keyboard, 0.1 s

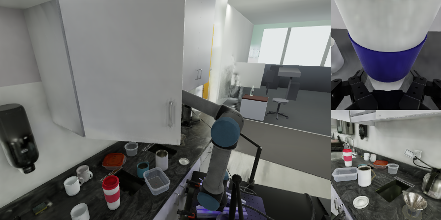R -261 290 1009, -73 53 43, 51 0 86, 69. Camera 866, 0 35 94, 100 0 0

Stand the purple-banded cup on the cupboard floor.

> a2 f6 w1 x40
